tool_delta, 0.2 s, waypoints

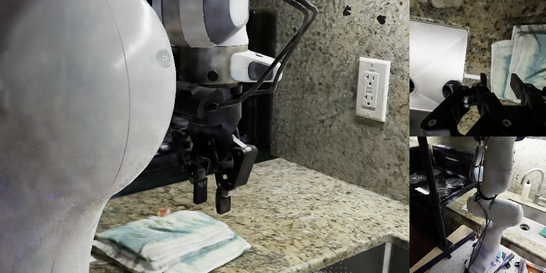R 9 295 708, -1 100 -1, -70 -1 72, 41. Camera 409, 0 28 96, 100 0 0

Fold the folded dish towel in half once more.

R495507516500499500499
